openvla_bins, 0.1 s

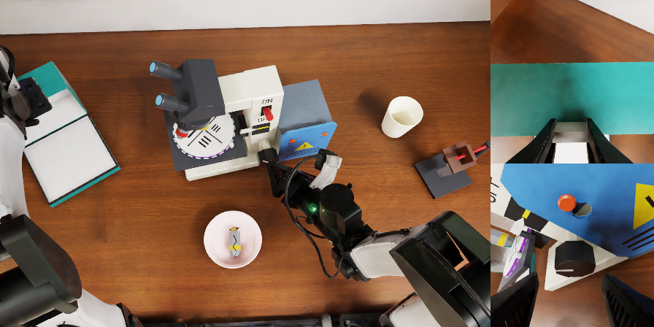R 72 12 844, -56 -60 57, 59 20 78, 57. L -429 -118 785, -34 -22 92, 85 -50 20, 27. Camera 888, 1 -37 -93

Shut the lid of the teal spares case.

131 126 123 124 128 127 160 130 131 128 129 128 128 66
